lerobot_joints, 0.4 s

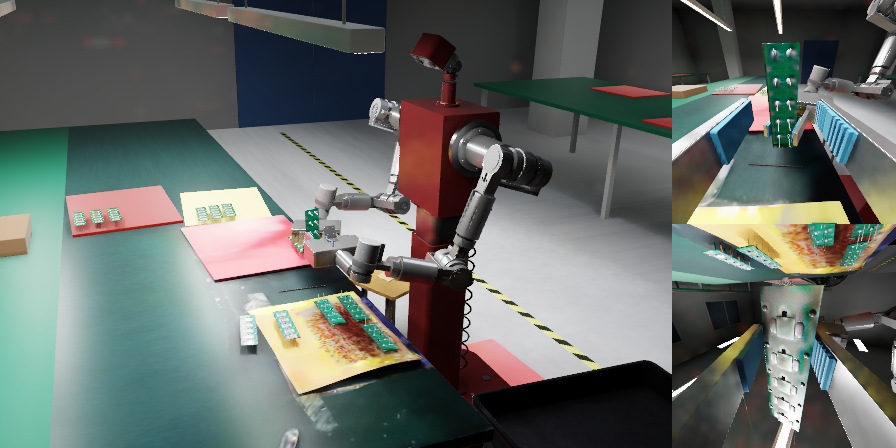R joints 110 -104 77 79 72 -52 -75, 410 3 147, 40 92 -2, -92 40 1, 37. L joints -108 -93 96 -86 -86 84 75, 408 59 202, 0 -100 -2, -100 0 0, 58. Camera 952 1678 860, -32 -88 -34, -94 34 0
{"right_j1.pos": 109.5, "right_j2.pos": -103.6, "right_j3.pos": 77.0, "right_j4.pos": 78.8, "right_j5.pos": 71.8, "right_j6.pos": -52.2, "right_j7.pos": -75.0, "right_grip.pos": 51, "left_j1.pos": -108.5, "left_j2.pos": -93.3, "left_j3.pos": 96.4, "left_j4.pos": -86.1, "left_j5.pos": -85.9, "left_j6.pos": 83.7, "left_j7.pos": 74.7, "left_grip.pos": 78}

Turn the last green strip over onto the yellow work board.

{"right_j1.pos": 108.7, "right_j2.pos": -103.9, "right_j3.pos": 77.0, "right_j4.pos": 78.5, "right_j5.pos": 73.3, "right_j6.pos": -51.3, "right_j7.pos": -77.1, "right_grip.pos": 43, "left_j1.pos": -108.5, "left_j2.pos": -93.6, "left_j3.pos": 96.0, "left_j4.pos": -85.8, "left_j5.pos": -86.6, "left_j6.pos": 83.7, "left_j7.pos": 75.2, "left_grip.pos": 77}
